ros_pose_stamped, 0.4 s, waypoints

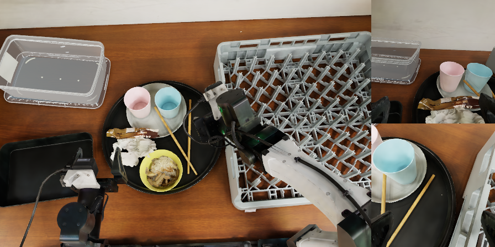R 355 -49 138, 63 31 -71, 45 -89 1, 93. L 243 236 177, 99 -5 -11, -4 -100 9, 93. Camera 32 28 894, 36 -1 -93, -4 -100 -1
right_pose: {position: {x: 0.3551, y: -0.0490, z: 0.1383}, orientation: {x: -0.900, y: -0.218, z: -0.369, w: 0.083}}
right_gripper: {position: 0.0930}
left_pose: {position: {x: 0.2431, y: 0.2365, z: 0.1775}, orientation: {x: 0.746, y: 0.015, z: 0.664, w: 0.047}}
left_gripper: {position: 0.0930}

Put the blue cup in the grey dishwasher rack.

right_pose: {position: {x: 0.4179, y: 0.0625, z: 0.1195}, orientation: {x: -0.903, y: -0.373, z: -0.198, w: 0.081}}
